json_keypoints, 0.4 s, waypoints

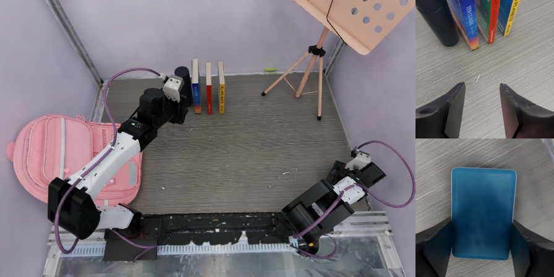R 147 -467 26, 57 -28 -77, -46 -89 -2, 61. L 364 116 250, 81 -41 -42, -45 -89 1, 38. Camera -188 6 964, 51 2 -86, -2 -100 -4
{"right": {"points": [78.8, -433.4, 118.5, 165.5, -431.7, 26.3, 128.0, -503.1, 25.0]}, "left": {"points": [267.0, 165.1, 300.5, 351.1, 90.0, 250.2, 377.1, 141.4, 249.9]}}

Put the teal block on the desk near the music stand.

{"right": {"points": [79.9, -434.1, 119.5, 161.4, -442.8, 26.9, 133.8, -495.9, 26.9]}, "left": {"points": [267.0, 165.9, 294.3, 349.6, 91.0, 241.3, 376.3, 142.8, 241.8]}}
